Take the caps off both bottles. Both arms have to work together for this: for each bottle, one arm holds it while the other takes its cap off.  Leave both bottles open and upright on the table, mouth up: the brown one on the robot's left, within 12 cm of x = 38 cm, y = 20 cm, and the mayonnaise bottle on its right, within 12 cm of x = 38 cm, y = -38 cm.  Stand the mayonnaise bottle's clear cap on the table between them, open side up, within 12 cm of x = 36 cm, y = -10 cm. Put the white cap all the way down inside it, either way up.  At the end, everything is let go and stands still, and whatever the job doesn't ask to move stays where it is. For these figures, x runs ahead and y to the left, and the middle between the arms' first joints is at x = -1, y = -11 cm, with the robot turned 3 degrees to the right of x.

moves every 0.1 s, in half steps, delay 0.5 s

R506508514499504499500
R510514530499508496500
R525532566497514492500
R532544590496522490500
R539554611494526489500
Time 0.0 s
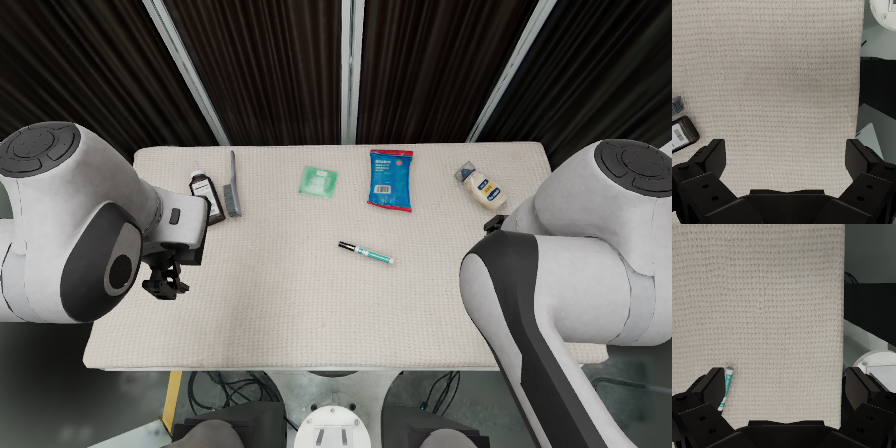C567 R564648293499600497495497400085e558560180 L438647300501600500497500400085e434562181

R541554618496526487500
R541552618494528486500
R541554616494528486500
R542554617494528486500
R541554618496528487500
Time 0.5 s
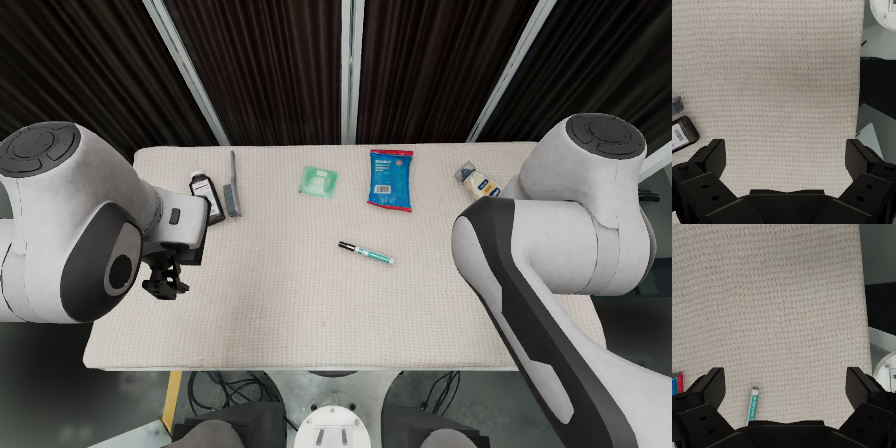C567 R571657310505600494479495402085e558556200 L438647300501600500497500400085e434562181

R542554617493528487500
R543554618493528487500
R542552620494528486500
R541552618494528486500
R538548607493526487500
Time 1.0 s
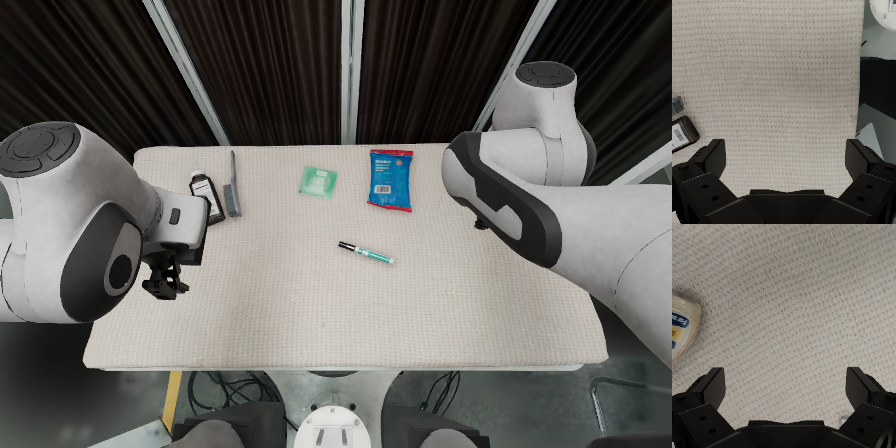C567 R581672340514598488453496412085e562561239 L438647300501600500497500400085e434562181

R535546602494524489500
R525530572496518493500
R513516547496510496500
R506502517
R501498507
